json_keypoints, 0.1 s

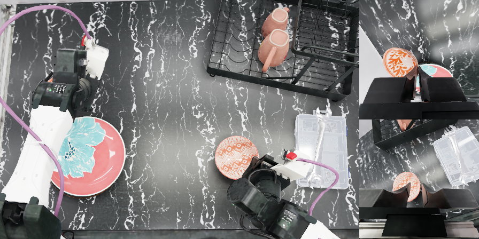R 244 -171 112, 82 -25 -52, -42 -88 -24, 35. L 415 285 131, 44 5 -90, -32 -92 -21, 4. Camera 123 39 1025, 25 0 -97, -1 -100 0
{"right": {"points": [145.8, -140.9, 174.2, 255.5, -146.9, 118.6, 232.7, -194.9, 105.7]}, "left": {"points": [362.9, 278.9, 238.9, 411.5, 273.6, 128.6, 419.3, 296.1, 133.6]}}

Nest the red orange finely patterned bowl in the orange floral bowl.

{"right": {"points": [145.8, -141.1, 174.0, 255.2, -147.5, 118.3, 232.8, -194.8, 105.7]}, "left": {"points": [313.1, 256.9, 265.8, 363.0, 263.0, 156.4, 367.0, 282.1, 161.1]}}
